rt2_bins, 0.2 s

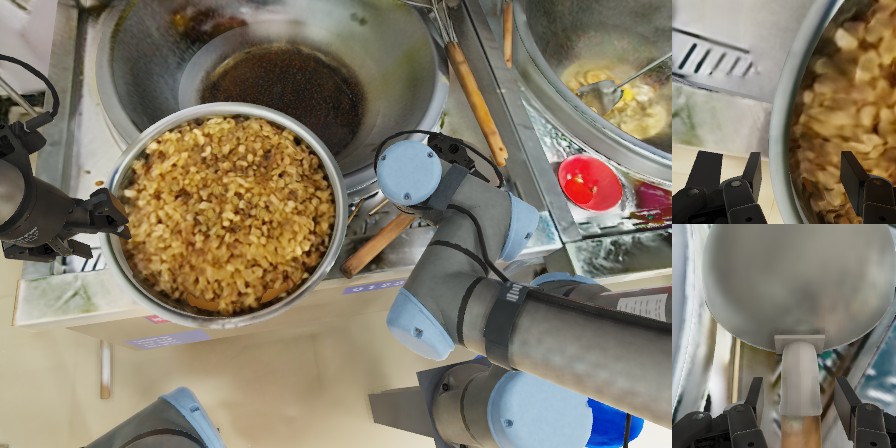R 373 -288 85, 25 -40 -88, -85 -53 -1, 50. L 337 230 196, 7 -23 -97, 25 -94 24, 55. Camera 79 5 755, 38 -17 -91, -20 -97 10

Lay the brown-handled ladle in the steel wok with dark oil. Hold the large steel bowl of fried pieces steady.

0 130 125 122 128 128 128 111 128 126 121 128 128 128 94
